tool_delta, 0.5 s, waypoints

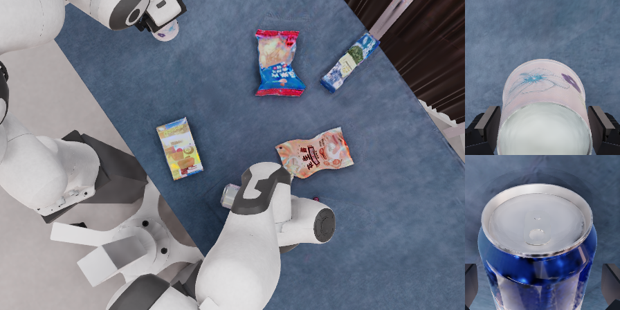R 18 1177 8, -48 87 15, -31 -1 -95, 85. L -195 1076 468, 0 100 0, -81 0 -58, 60. Camera 1214, -1 99 11, 100 1 0

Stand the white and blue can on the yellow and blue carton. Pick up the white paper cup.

R501499504502500501499 L497501498500500500501
